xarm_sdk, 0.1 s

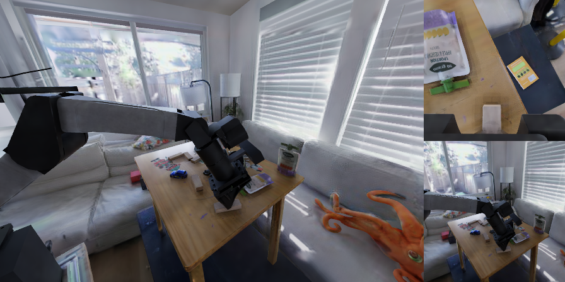R 516 -245 31, 42 -24 -88, -47 -88 2, 22. Camera 288 -477 355, 57 73 -38, 78 -63 -3
arm.set_servo_cartesian([516.2, -245.2, 31.3, 179.0, -28.7, -27.7])
arm.set_gripper_position(249)

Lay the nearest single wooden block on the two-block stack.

arm.set_servo_cartesian([520.9, -224.6, 84.7, 177.0, -34.0, -12.1])
arm.set_gripper_position(0)
